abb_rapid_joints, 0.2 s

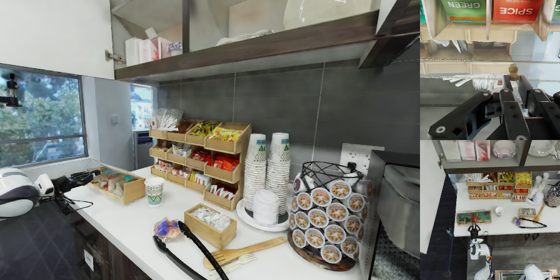R joints 123 99 -77 -112 -55 162 157, 528 492 132, 99 5 12, -4 100 -1, 15. Camera 222 -412 435, 79 59 -16, 60 -80 2
MoveAbsJ [123.2,98.8,-76.9,-111.6,-54.8,161.6,156.9], vmax, fine, tool0;
g_MoveTo 15.4;

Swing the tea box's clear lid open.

MoveAbsJ [122.1,100.4,-78.6,-108.4,-56.1,156.8,158.5], vmax, fine, tool0;
g_MoveTo 0.2;
